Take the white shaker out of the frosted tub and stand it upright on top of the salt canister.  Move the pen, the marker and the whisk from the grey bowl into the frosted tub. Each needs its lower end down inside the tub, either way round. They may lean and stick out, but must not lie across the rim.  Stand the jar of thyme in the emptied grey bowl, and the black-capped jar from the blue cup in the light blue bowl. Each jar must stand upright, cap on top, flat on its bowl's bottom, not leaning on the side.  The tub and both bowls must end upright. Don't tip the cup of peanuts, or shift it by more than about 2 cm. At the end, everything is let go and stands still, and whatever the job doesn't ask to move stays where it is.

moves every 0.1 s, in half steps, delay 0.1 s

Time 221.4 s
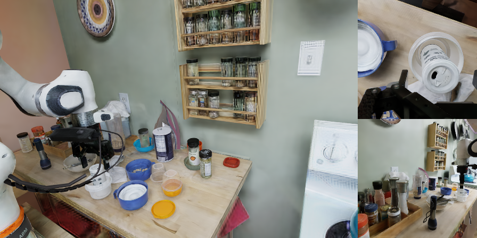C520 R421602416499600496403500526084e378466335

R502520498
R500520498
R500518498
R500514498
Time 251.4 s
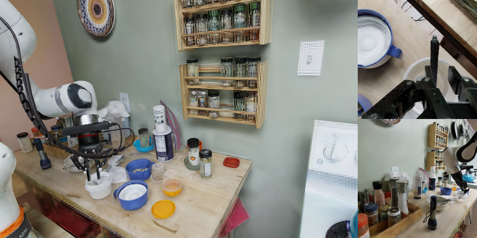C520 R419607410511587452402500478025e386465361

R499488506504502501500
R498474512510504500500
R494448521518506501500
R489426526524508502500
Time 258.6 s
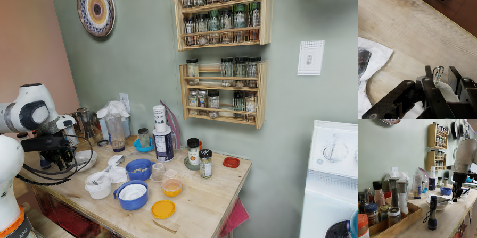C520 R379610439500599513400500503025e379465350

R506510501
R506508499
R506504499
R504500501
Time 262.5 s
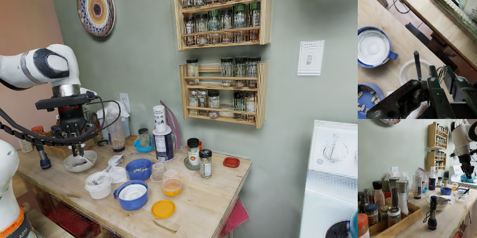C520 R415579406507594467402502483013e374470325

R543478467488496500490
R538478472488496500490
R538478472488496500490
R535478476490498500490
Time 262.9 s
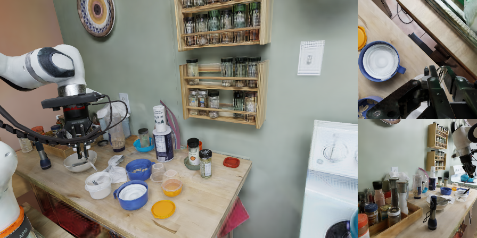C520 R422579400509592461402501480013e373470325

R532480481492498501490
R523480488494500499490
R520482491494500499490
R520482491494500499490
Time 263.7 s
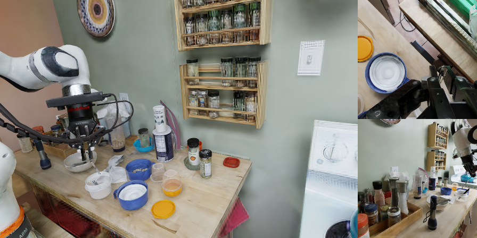C520 R427578395510590457403500478013e373470325

R513482498
R510484500
R510484502
R510484502
R508484501
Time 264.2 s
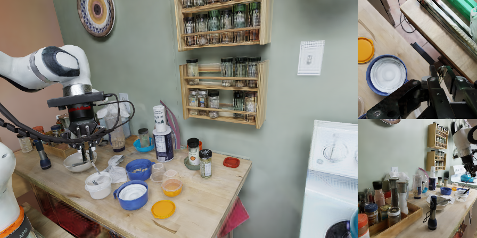C520 R427578395510590457403500477013e373470325

R508486501
R506492503
R504496503
hold
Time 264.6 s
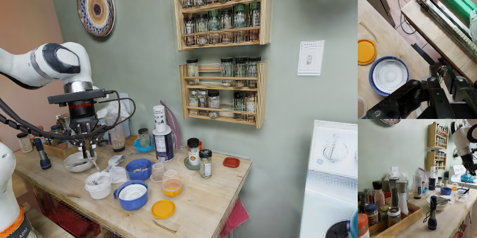C520 R428575395510589456402500478013e373470325

hold
hold
hold
hold
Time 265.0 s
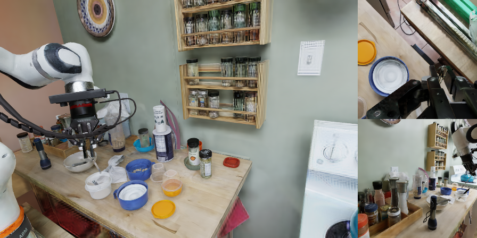C520 R428576395510589455402500478013e373469326

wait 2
R497514504
R497528506
R496554511
R495572517
R496568513
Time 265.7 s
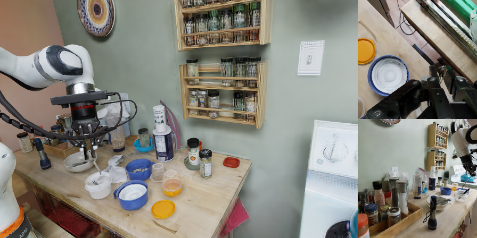C520 R428579396509589455403499477013e375468329

R494566511
R494558511
R494552511
R494548509503504494490
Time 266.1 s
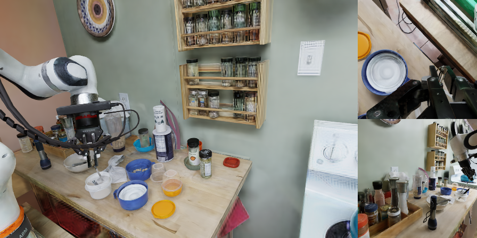C520 R428586397509589455403498477013e377467335

R494540509503504494490
R493536507503502494490
R493534507
R491532506
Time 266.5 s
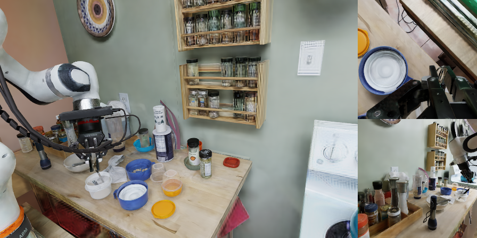C520 R428591398509589454403498477013e379466339

R491532506
R491530504
R491524503
R491518503
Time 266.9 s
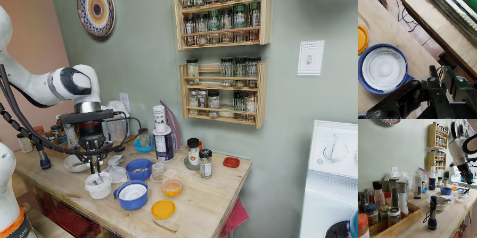C520 R428593399509588454403498477013e380465341

R491514503503502494490
R491512503503502494490
R491512503503502494490
R492512501
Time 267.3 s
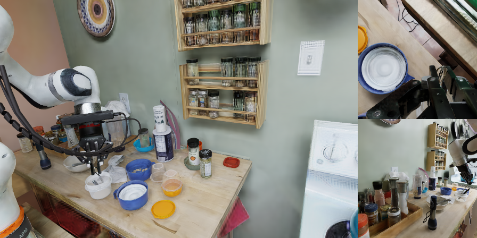C520 R428594399509588454403499477013e381465342

R494508499
R496504499
hold
hold
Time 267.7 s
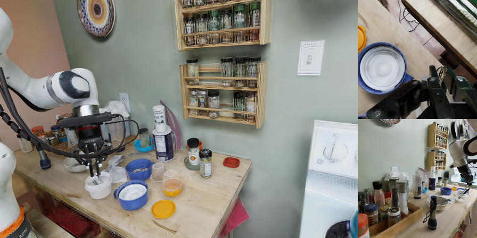C520 R427595399510589455402500478013e380465342

hold
hold
R500498500502500500514
R500498500502500500512
R500498500502500500512
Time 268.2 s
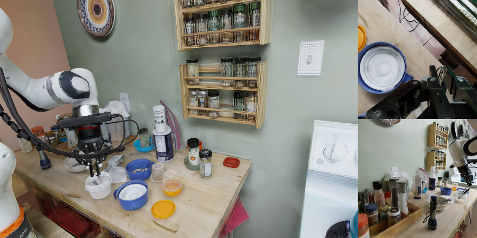C520 R427595399511589455402500478020e380465342

hold
hold
hold
hold
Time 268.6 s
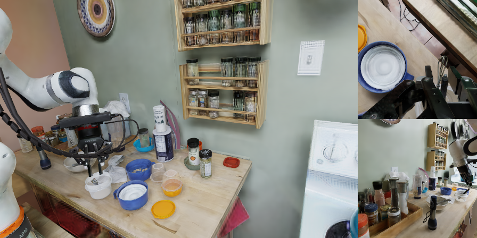C520 R427595400511589456402501478025e380465341

hold
hold
hold
hold
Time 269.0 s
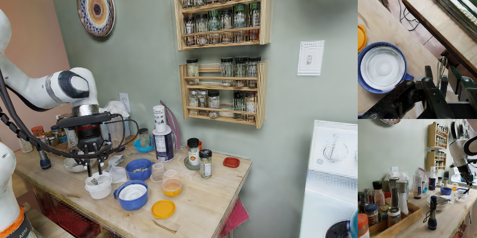C520 R427595399510589456402501478025e380466340

R499486504504502503500
R499470508506502503500
R492440521516504503500
R484416532524506504500
R463426548527508507500
R448446562529508507500
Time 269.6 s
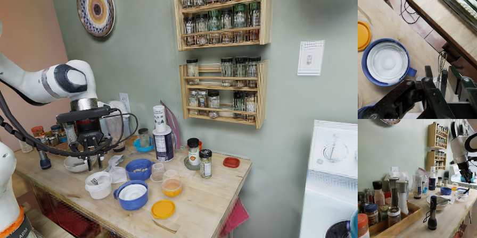C520 R427588404510593465402503482025e377467333

R439470566527508509500
R435496569525508507500
R433514575523510506500
R431526575522510504500
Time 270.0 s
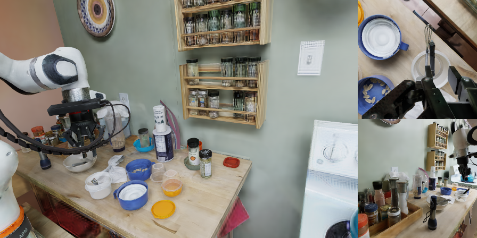C520 R418584414506598480401503485025e376469327

R448524553514508503500
R450526554514508503500
R446528561515510505500
R438532572519510506500
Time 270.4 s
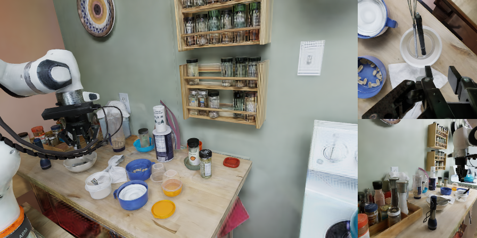C520 R411587423505599490401503488025e377469327

R452526554513508504500
R449528556511508504500
R446530561513510504500
R438534572517510505500
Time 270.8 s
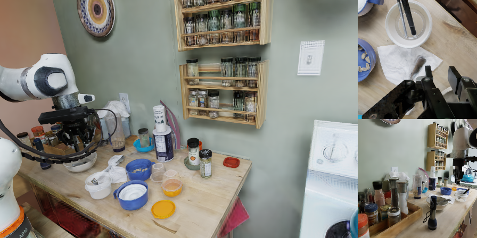C520 R405589430503600499401503490025e378468329

R449530556511508504500
R447532555511508504500
R446532563515510505500
R441534569517510505500
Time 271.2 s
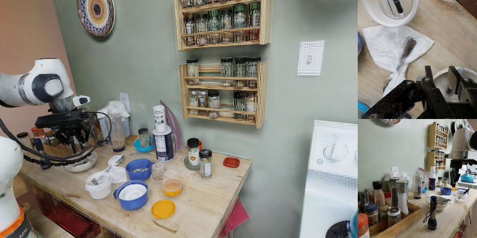C520 R398592439503600508400503494025e379467334

R450532554511508506500
R455532547509508506500
R460528543507508505500
R462526542508508503500
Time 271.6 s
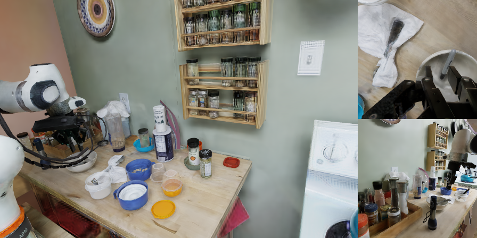C520 R391595448502598518400502497025e380465341

R465524538505506505500
R468522533503506505500
R475518526501504504500
R477516524501504504500
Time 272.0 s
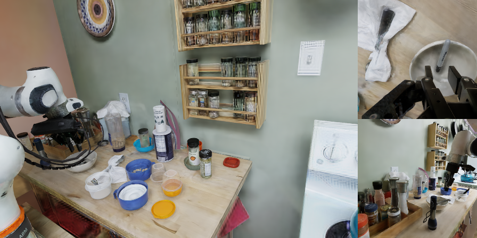C520 R388597451502598522400502499025e381465344

R477516524501504504500
R475516526501504504500
R475516526501504504500
R475516526501504504500
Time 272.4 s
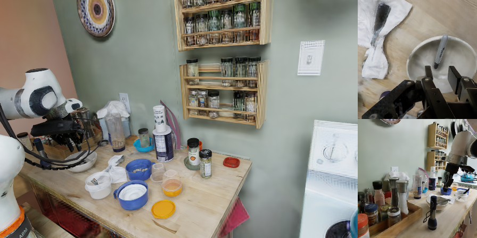C520 R387597453501597524400502499025e381465346

R478516522499504504500
R483514517497504504500
R485512516497504504500
R487510514
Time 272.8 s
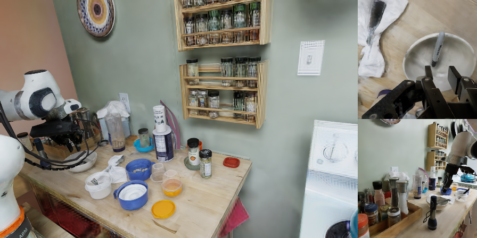C520 R385598454501597526400501500025e381465348

R487510514
R487510514
R490510512
R496508509
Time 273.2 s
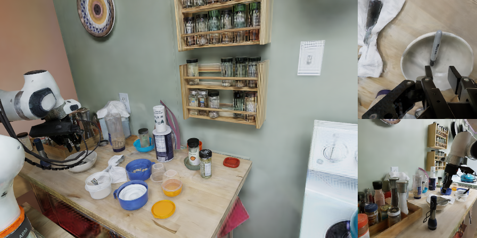C520 R383599455501597525400500501025e381465350

R501506506
R504502503
R506498499
R505496497
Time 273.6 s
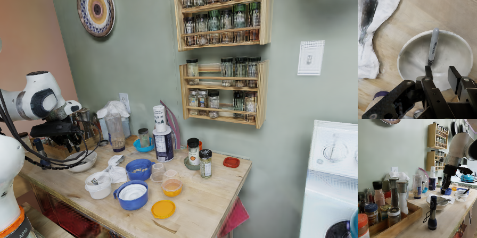C520 R383600456500597524400500501025e381465352

R503496496
R503496496
R501496496
R501496496
R501496496
R501496496
R503498496
R501498496
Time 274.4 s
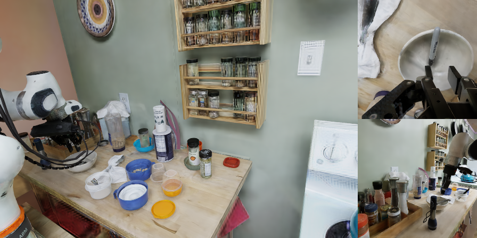C520 R383599457500597525400500501025e381465352

R501500494
R501502494
R501502494
R501502494
hold
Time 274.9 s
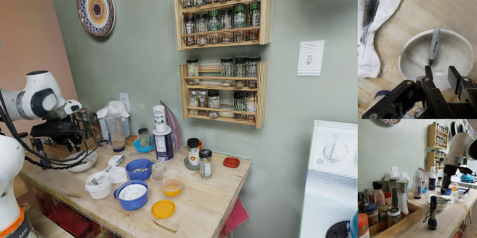C520 R384599456500597525400500502025e381465351

hold
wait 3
R500514498
R501526496
R499548494
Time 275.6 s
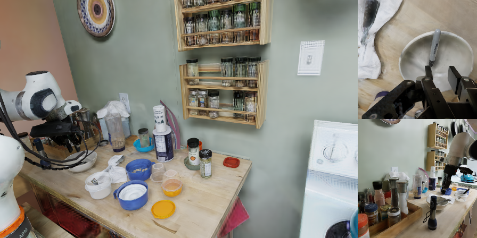C520 R384600455500597524400500502025e381465352

R499560496
R500560500
R499558504
R501552508
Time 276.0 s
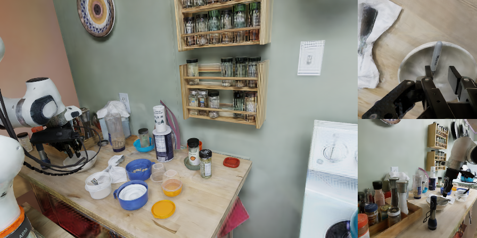C520 R384607453500597524400500501025e381465356

R500548510
R498542510
R496534509
R496530511
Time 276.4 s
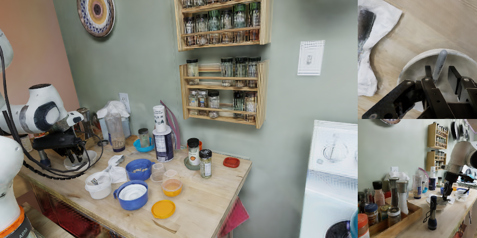C520 R384612453501597524400501500025e382465362

R494528511
R496528511
R494530511
R494528511
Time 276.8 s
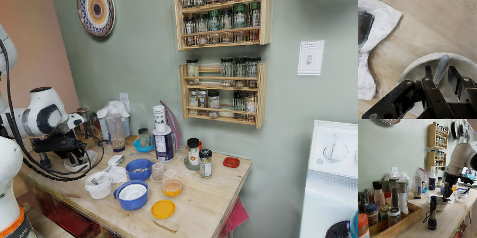C520 R384614453501597524400501500025e383466365

R494522511
R494516511
R494512513
R494510513
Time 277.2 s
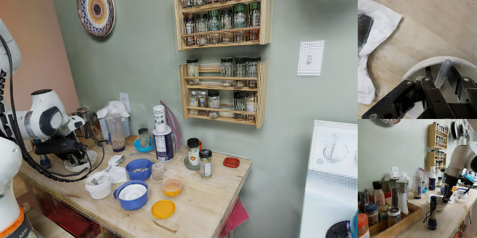C520 R385615453501597524400501500025e383466368

R494510513
R494510511
R496508509
R496504509
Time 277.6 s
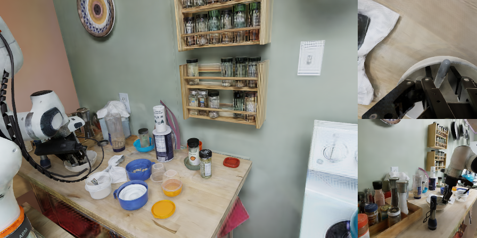C520 R384617453501597525400500501025e384467369

R499502506
hold
hold
hold
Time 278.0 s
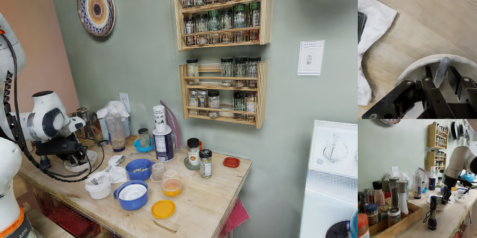C520 R384617454500597525400500501025e384467371

hold
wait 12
R500498498500500500475
R500498498500500500475
R500498498500500500478
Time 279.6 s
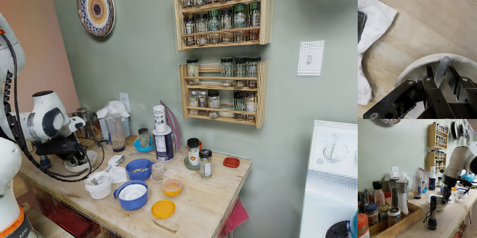C520 R384617455500597525400500501012e384467371

R501500496498500500488
R501500496498500500489
R500500498498500500489
R500500498498500500489
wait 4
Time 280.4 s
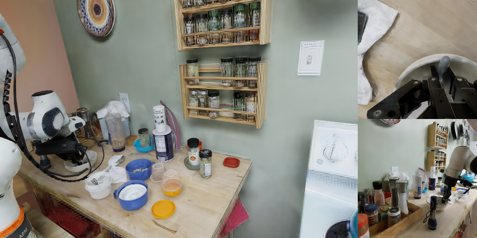C520 R384617454500597524400500501011e384467370

R498484500
R498468502
R498432502496494499490
R495402505492490499490
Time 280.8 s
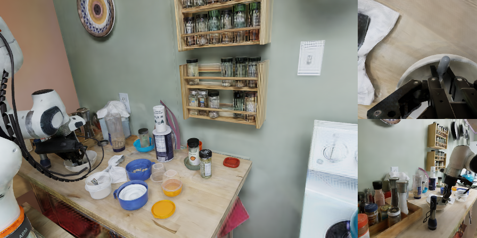C520 R384615453501597523400500502011e383466367

R502370498482482497490
R510352490475474493490
R526372470470472495490
R538400456472472495490
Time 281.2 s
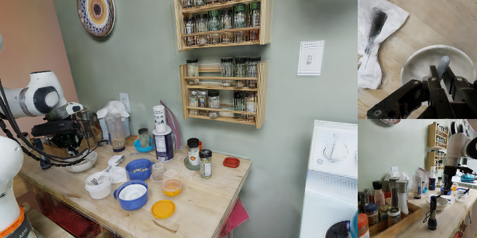C520 R385596450502600509400503492011e380465350

R545434451474474495490
R553468445474476495490
R558488439476478496490
R564498438477480494490
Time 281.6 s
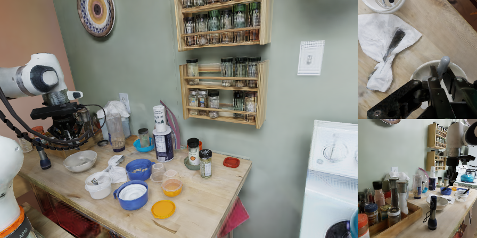C520 R392588440505600495402504481011e379466340

R555500455485484495490
R556502451485484495490
R559504444484482497490
R565504435482480497490
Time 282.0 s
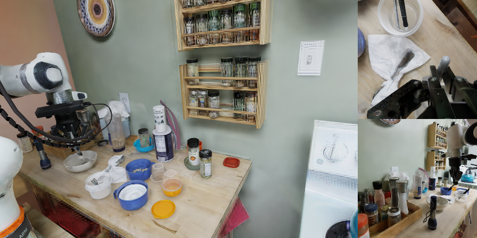C520 R399588431508599485404504474011e379466337

R554504449486484497490
R554504447486484497490
R557504441485482495490
R562504436483482495490
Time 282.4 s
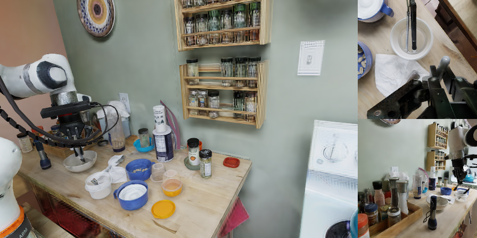C520 R407588422511597477406503467011e378466335

R552504448486484497490
R549502456488486498490
R544502461490486498490
R541502465492486499490
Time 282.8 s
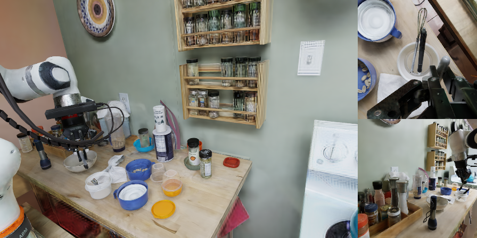C520 R414589413515594469408502461011e377467333

R536504470492488499490
R533502475494490499490
R525502484496492499490
R522502490498492502490
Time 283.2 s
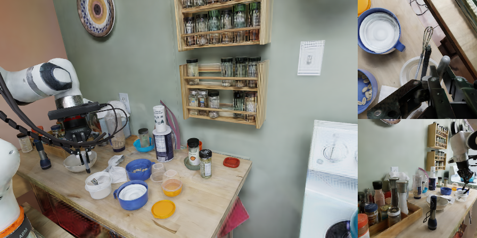C520 R417589408517592465409501458011e377467332

R522502492498492502490
R522502490498492502490
R522502490498492500490
R523502488498492500490
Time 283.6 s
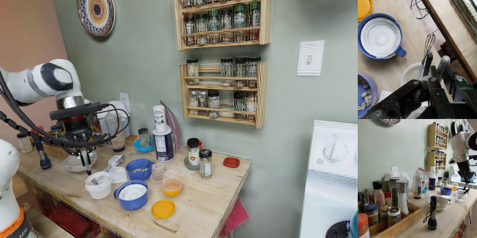C520 R419589406518592464410500456011e377467332

R519502493500494500490
R517502497
R514502501
R511502504
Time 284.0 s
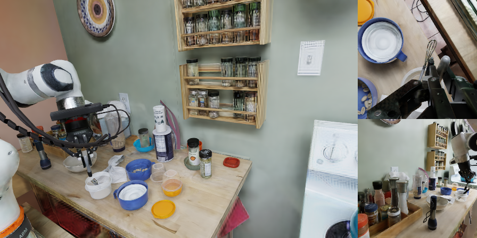C520 R420589405518591463410500456011e376467331

R511502504
R511502506
R509502506
R507502507
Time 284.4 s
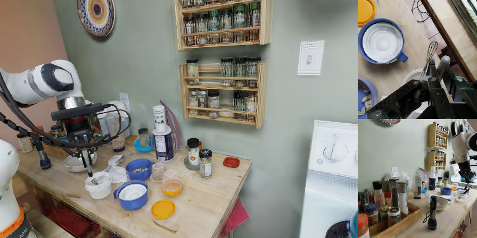C520 R421589404518591463411500455011e377467331

R503502507
R501502506
R501502504
hold
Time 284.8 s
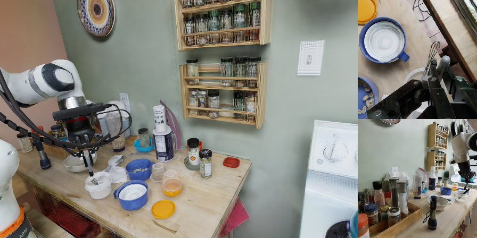C520 R421589405519591464411500454011e377467331

hold
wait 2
R497514504
R495526507
R490546512
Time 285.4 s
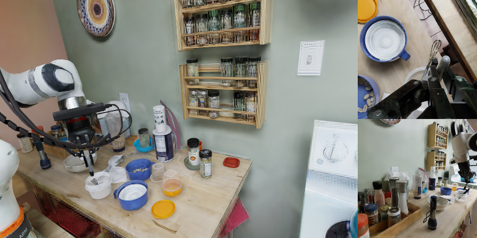C520 R421590406519592465411500453011e377467332

R487558516
R487552514
R487550514494502497490
R487544514494504497490
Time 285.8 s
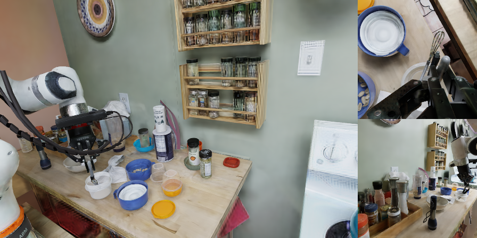C520 R420597407518592466412499452011e379466337

R487540514496504497490
R487534514
R490528512
R492524513497504495490
